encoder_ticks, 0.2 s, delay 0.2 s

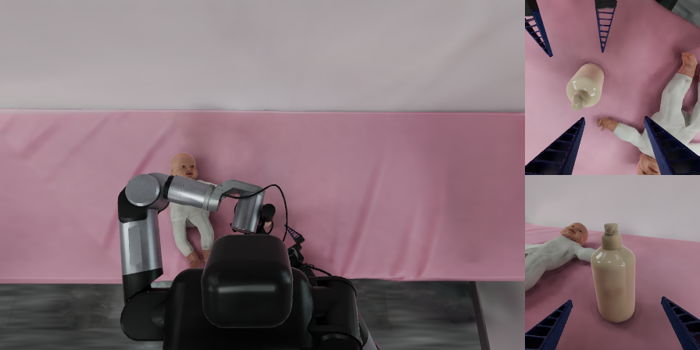R joints 32 -30 31 -103 1 -30 -86, 233 -105 104, 85 51 -9, 52 -86 0, 102. L joints -101 35 -75 -114 91 85 138, 255 -12 243, 0 0 -100, -47 88 0, 71. Camera 79 -49 1236, 34 -1 -94, -1 -100 0
2416,1711,2402,875,2062,1705,1072,102,901,2444,1194,746,3084,3015,3615,71

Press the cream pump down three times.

done
